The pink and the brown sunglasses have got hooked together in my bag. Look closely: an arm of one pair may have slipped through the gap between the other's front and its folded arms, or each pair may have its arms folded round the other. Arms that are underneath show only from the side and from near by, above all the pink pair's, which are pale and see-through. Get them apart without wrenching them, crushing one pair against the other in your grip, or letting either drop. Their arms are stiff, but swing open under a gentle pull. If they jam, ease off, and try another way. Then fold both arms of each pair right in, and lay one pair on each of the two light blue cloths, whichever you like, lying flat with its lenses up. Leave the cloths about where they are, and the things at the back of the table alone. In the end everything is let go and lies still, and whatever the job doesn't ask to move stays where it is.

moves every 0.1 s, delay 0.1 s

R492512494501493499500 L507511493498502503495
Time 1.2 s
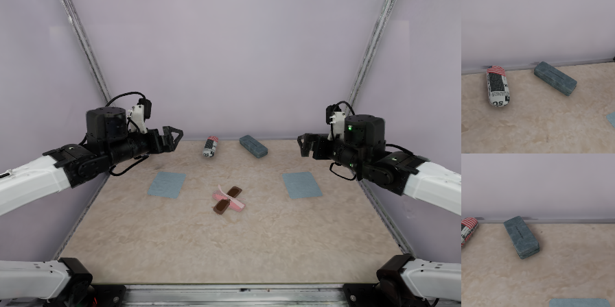C540 R565594379479533592598514517096 L454586378544530585589472464095

R484524489502487499500 L513522485495504506495
R485523488502487499500 L513523485495504506500
R480516487505483500493 L514526482494505508500
R475507487509481502493 L514527482495504509500
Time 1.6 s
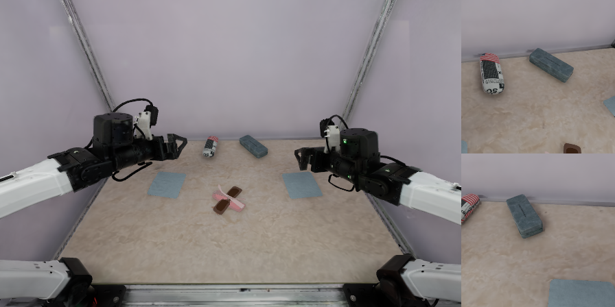C540 R563606376474539588597511523095 L457592374546535582589474462091

R477502489509483503495 L512523484496503508500
R475508487509481502500 L514527482495504509492
R472508486510479503500 L513529482494504510492
R475504488509482503500 L510525486495503508494
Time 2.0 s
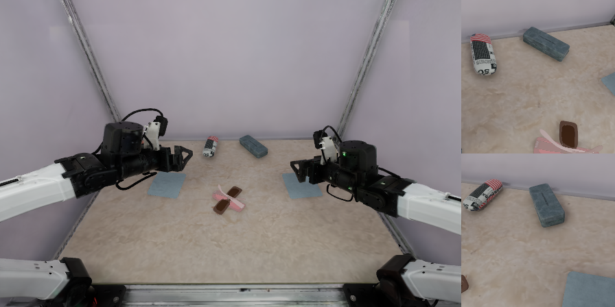C540 R559613372461537584592510538089 L462598369547542578588478459086

R474508486509481502493 L513530483494504509495
R471507486510479503493 L513531483494504510495
R474507488508482502495 L511526485495503508500
R472514485507480502500 L513529483494504509495
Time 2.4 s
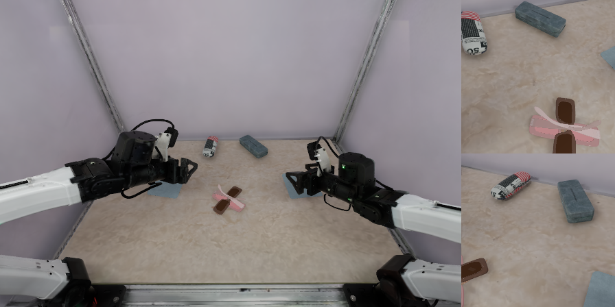C540 R554620368448535578585509552083 L466607363547551572588483455079

R470512484509478502500 L512530483494503509500
R474507486509481503500 L511525485495503507500
R472512484508479502493 L513529482494503508500
R470509483510478503493 L512530482494503508500
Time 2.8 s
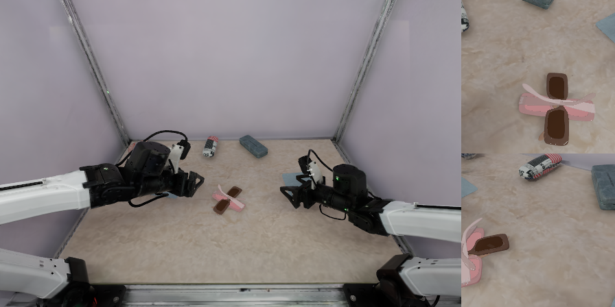C540 R548630364437536569576508565081 L471614358547558567586488450074

R473505486509481503495 L511524485495502507500
R473509484509480503500 L511527484494502507492
R474503485510481504500 L509525486494501507492
R475504485510481504500 L510524485494502507494
